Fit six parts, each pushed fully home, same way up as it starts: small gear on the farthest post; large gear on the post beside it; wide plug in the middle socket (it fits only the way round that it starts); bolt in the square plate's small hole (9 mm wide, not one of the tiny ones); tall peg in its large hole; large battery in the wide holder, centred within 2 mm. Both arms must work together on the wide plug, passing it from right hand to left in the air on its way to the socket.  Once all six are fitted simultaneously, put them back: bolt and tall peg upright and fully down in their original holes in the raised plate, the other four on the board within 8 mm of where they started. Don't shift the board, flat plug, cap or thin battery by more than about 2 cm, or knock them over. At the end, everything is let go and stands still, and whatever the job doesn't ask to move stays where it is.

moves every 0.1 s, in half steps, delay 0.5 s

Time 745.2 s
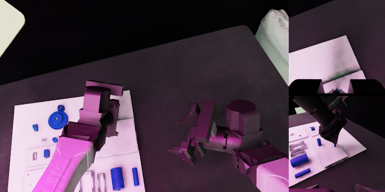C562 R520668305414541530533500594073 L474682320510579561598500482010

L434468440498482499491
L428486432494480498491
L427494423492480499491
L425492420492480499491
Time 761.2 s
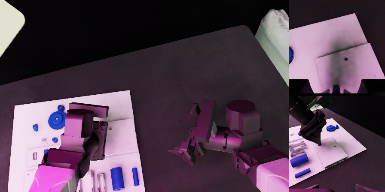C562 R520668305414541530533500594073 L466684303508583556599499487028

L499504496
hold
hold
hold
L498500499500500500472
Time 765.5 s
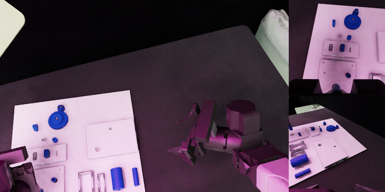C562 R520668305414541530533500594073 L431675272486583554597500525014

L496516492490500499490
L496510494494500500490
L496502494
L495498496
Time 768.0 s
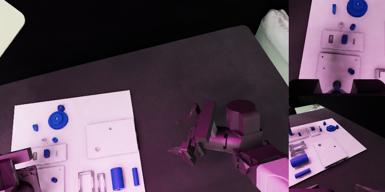C562 R520668305414541530533500594073 L430681269488588546597500525014

L499506502498500499490
L501512504496500499490
L501516504494500498490
L501518503494498498490
L502514501
L502510501496500499490
L502510501
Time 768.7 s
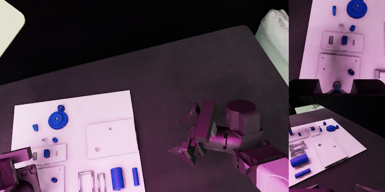C562 R520668305414541530533500594073 L430681270488588547597500525014

L502510501
L503508499
L503508499
L503508499
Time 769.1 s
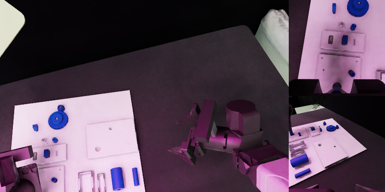C562 R520668305414541530533500594073 L430682270488589545597500525014

L503508499
L503506497
L503504497
L503502497
L503502497
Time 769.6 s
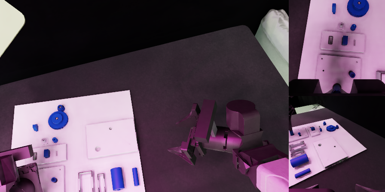C562 R520668305414541530533500594073 L430682271488589544597500525014

L501502496
L501502496
L501502496
L501502496
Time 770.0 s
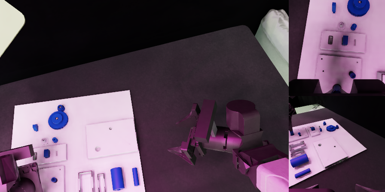C562 R520668305414541530533500594073 L430683271488589544597500525014

L501502496
L501502496
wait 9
L501502498508500501490
L501504498518500504490
L501504496520500504490
L501504496519500506490
L501504498513500504490
L501504498511498504490
L500504500506498502490
L500504500
L497504501
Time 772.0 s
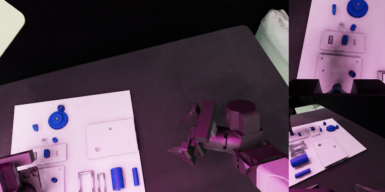C562 R520668305414541530533500594073 L430684270487585550597500525014

L497504501
L497504501
L499504502
L499504502
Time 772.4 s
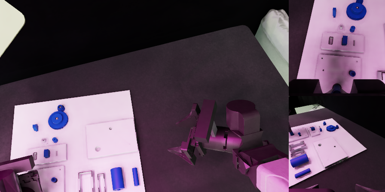C562 R520668305414541530533500594073 L430684269486582555597500525014

L500504500
L500502500500500500515
L500500500500500500515
L500500500500500500515
L499496504
L496470513511500504500
L496446518520500504500
L496426520527500507500
L495412521531500508500
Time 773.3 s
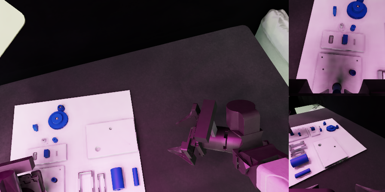C562 R520668305414541530533500594073 L431685269486583554597500526030

L494420517529500508500
L496434513523500506500
L526456517508502501500
L558472522493504496500
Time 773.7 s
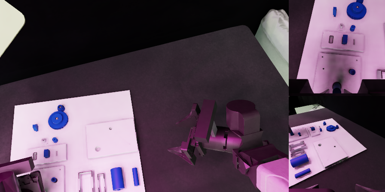C562 R520668305414541530533500594073 L431682269485581556597500526029

L566480522487504494500
L570480525484502492507
L567482520481498494507
L573486520477496492505
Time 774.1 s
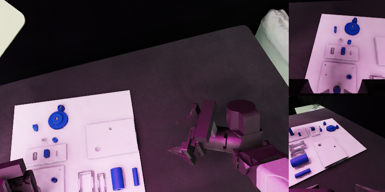C562 R520668305414541530533500594073 L430673271482573566597500526029

L554486516485496495500
L554486514483496494500
L559488513481496494500
L575486523477498492500
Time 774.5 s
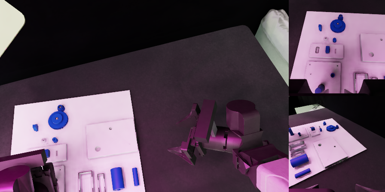C562 R520668305414541530533500594073 L442672273489579561598498520033

L561486518485500493500
L560486516484498492508
L565488513482498492508
L579488522478500490505
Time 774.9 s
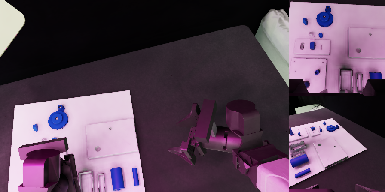C562 R520668305414541530533500594073 L453672275492586551598497520036

L566488518484500490500
L560496510482500492500
L553502505482500492500
L553506511481500494500
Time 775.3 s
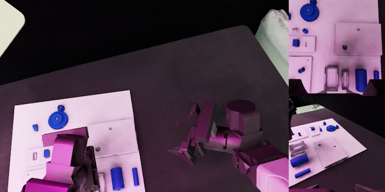C562 R520668305414541530533500594073 L463672277495590543598496518039

L551504513484500492500
L541498510490500492500
L525500508493500496500
L513504506495500496500
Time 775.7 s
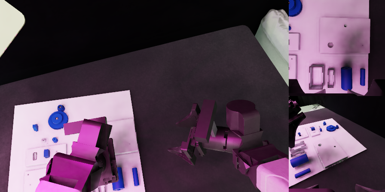C562 R520668305414541530533500594073 L474672280498595532598496518044

L511508510494500498500
L511510512
L512508515499500497500
L512506515499500497500
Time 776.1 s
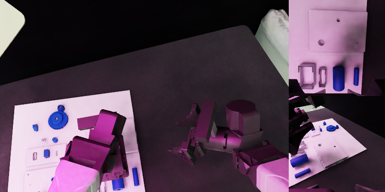C562 R520668305414541530533500594073 L480675280499597522598496518044

L512506515
L511502516
L513494517
L513490519506502496500
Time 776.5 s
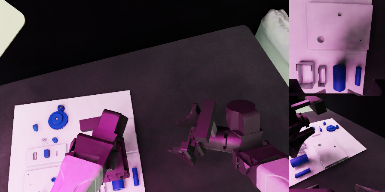C562 R520668305414541530533500594073 L480678279498598517598498519044

L513490519506502496500
L513490519506502496500
L513490519506502496500
L511492516504502495500
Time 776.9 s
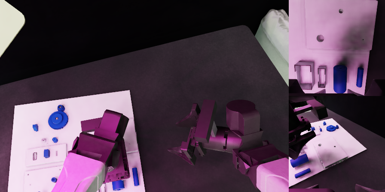C562 R520668305414541530533500594073 L480680279498599515598499519044

L507496511
L503500505
hold
hold
hold
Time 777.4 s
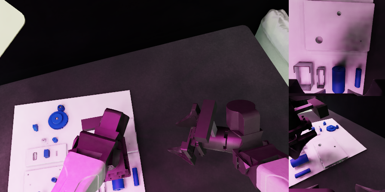C562 R520668305414541530533500594073 L480679280499599516598498519044

L499512502499500502500
L500524500495500503500
L500522500
L498524499
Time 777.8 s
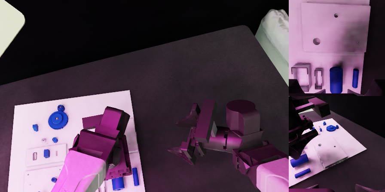C562 R520668305414541530533500594073 L481679281500599516598497519044

L500518500497500501500
L500518500497500501500
L499518497
L499520497496500501500
L499518497496502501500
L499520497
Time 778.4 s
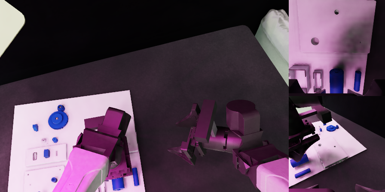C562 R520668305414541530533500594073 L481682281499599513598498519044

L499520497496502501500
L499514497
L499510497
L499504497
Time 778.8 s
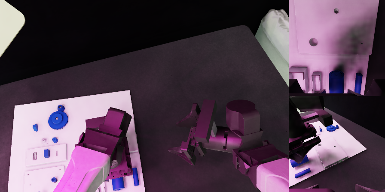C562 R520668305414541530533500594073 L481685281499599512598499519044

L499502497
L497504497
L497504497
L497502497
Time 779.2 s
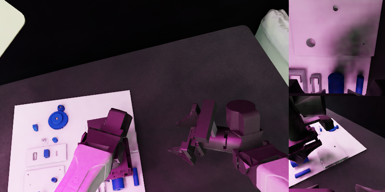C562 R520668305414541530533500594073 L482687280499599510598499519044

L499504496
L497504495
L497502495
L497502495
L499502496
hold
